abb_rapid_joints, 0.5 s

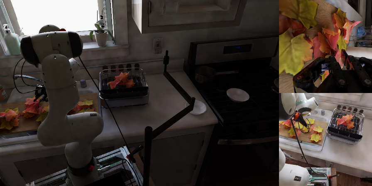R joints -8 16 4 -128 63 117 -37, 513 139 110, 0 81 -59, 20 58 79, 22. Camera -635 10 936, 71 -35 -61, -44 -90 1
MoveAbsJ [-8.3,15.7,3.8,-128.4,63.1,116.8,-36.7], vmax, fine, tool0;
g_MoveTo 21.9;

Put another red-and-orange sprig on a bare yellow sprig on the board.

MoveAbsJ [-11.9,11.5,-1.0,-125.8,55.0,109.6,-33.8], vmax, fine, tool0;
g_MoveTo 26.3;
